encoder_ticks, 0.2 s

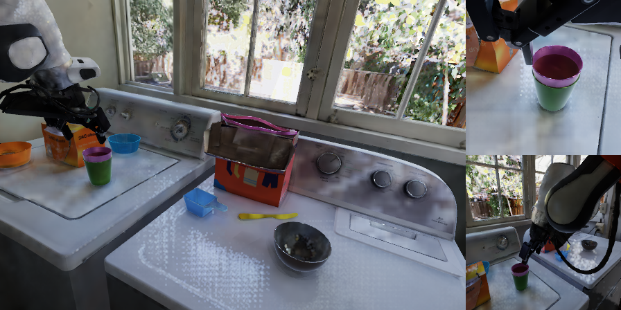R joints 14 -7 22 -145 3 160 -3, 441 318 164, 31 20 -93, 60 -80 3, 85. Camera 231 -368 424, 70 59 -39, 67 -73 10
2212,1969,2298,402,2079,3871,2011,85

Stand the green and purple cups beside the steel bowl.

2208,1995,2296,437,2080,3864,2024,85
